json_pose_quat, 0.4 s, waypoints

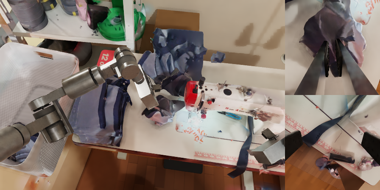R 414 -425 112, 31 2 -95, 59 -78 18, 94. L 554 -14 70, 0 -39 -92, -90 -39 17, 8. Camera 66 -30 930, 52 8 -85, 15 -99 0
{"right": {"position": [0.414, -0.425, 0.112], "rotation": [0.043, 0.933, 0.325, 0.149], "gripper": 0.094}, "left": {"position": [0.554, -0.014, 0.070], "rotation": [0.170, 0.828, -0.524, 0.104], "gripper": 0.008}}

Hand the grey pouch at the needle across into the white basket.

{"right": {"rotation": [0.043, 0.933, 0.326, 0.149]}, "left": {"position": [0.566, 0.065, 0.187], "rotation": [0.159, 0.865, -0.470, 0.081], "gripper": 0.000}}
